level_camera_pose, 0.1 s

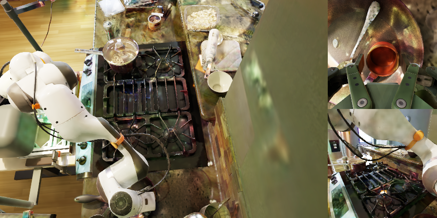R -124 1086 85, 4 100 8, 76 2 -65, 63. Camera 1110, -1 89 45, 100 1 0
R469771271504600508576502435063

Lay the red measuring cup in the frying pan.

R469767271504600508576502435064
